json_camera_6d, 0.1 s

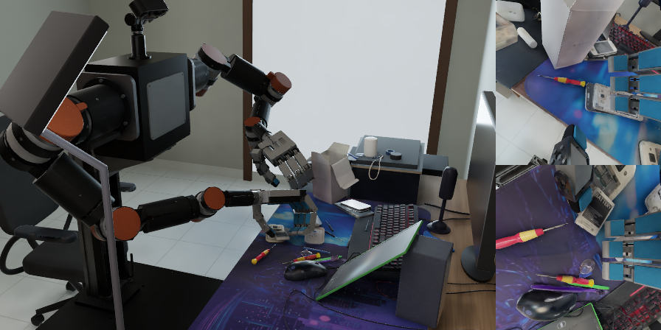R 108 212 1533, 10 100 2, -100 10 2, 31, tips -99 -64 137, -100 -112 136, -70 -122 129, -44 -138 126. L 130 67 1751, 37 76 53, 76 8 -65, 57, tips -101 59 139, -109 131 141, -82 147 140, -51 156 134. Camera 754, 0 -94 -34
{"right": {"position": [0.108, 0.212, 1.533], "rotation": [-0.019, 0.026, -0.999, -0.995, 0.095, 0.022], "gripper": 0.031, "thumb": [-0.099, -0.064, 0.137], "index": [-0.100, -0.112, 0.136], "middle": [-0.070, -0.122, 0.129], "ring": [-0.044, -0.138, 0.126]}, "left": {"position": [0.130, 0.067, 1.751], "rotation": [0.539, -0.643, 0.544, 0.756, 0.085, -0.649], "gripper": 0.057, "thumb": [-0.101, 0.059, 0.139], "index": [-0.109, 0.131, 0.141], "middle": [-0.082, 0.147, 0.140], "ring": [-0.051, 0.156, 0.134]}}

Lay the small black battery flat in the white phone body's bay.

{"right": {"position": [0.101, 0.208, 1.542], "rotation": [-0.071, 0.047, -0.996, -0.994, 0.079, 0.075], "gripper": 0.031, "thumb": [-0.098, -0.064, 0.137], "index": [-0.100, -0.112, 0.136], "middle": [-0.070, -0.122, 0.129], "ring": [-0.044, -0.138, 0.126]}, "left": {"position": [0.130, 0.067, 1.751], "rotation": [0.539, -0.643, 0.545, 0.757, 0.085, -0.648], "gripper": 0.058, "thumb": [-0.101, 0.060, 0.139], "index": [-0.109, 0.131, 0.141], "middle": [-0.081, 0.146, 0.139], "ring": [-0.051, 0.155, 0.133]}}
